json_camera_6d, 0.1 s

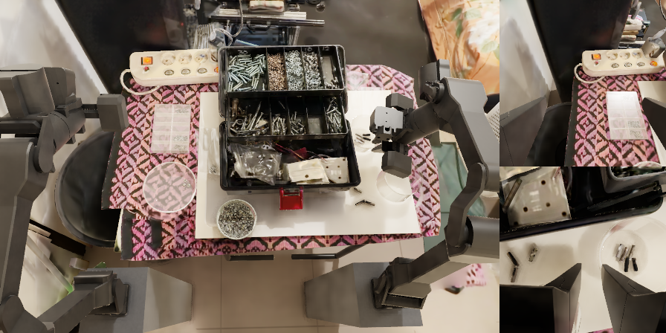R 296 -49 838, -35 29 89, 20 -91 37, 18. L -308 -126 679, -1 -49 87, 100 0 1, 86. Camera 848, 1 -36 -93
{"right": {"position": [0.296, -0.049, 0.838], "rotation": [-0.915, -0.305, -0.265, 0.196, -0.908, 0.369], "gripper": 0.018}, "left": {"position": [-0.308, -0.126, 0.679], "rotation": [0.009, -0.872, -0.490, 1.000, 0.003, 0.014], "gripper": 0.086}}

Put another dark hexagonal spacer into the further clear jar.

{"right": {"position": [0.293, 0.015, 0.822], "rotation": [-0.931, -0.166, -0.324, 0.035, -0.926, 0.376], "gripper": 0.019}, "left": {"position": [-0.308, -0.126, 0.679], "rotation": [0.010, -0.871, -0.490, 1.000, 0.003, 0.015], "gripper": 0.086}}
